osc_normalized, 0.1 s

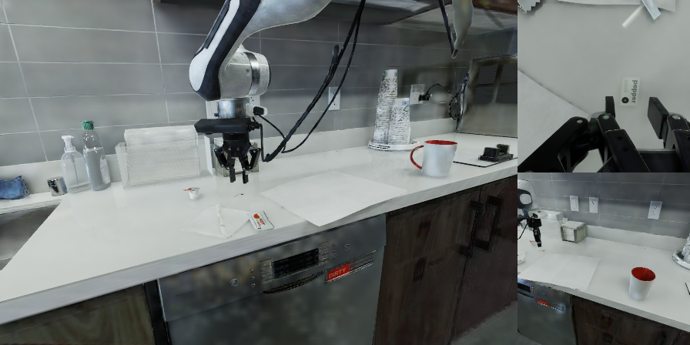R 675 212 55, -1 -1 -100, 69 72 -1, 37. Camera 9 390 270, 90 -32 -28, -35 -94 -4

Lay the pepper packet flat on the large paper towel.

[-0.001, 0.000, -0.028, 0.000, 0.000, 0.000, 0.14]
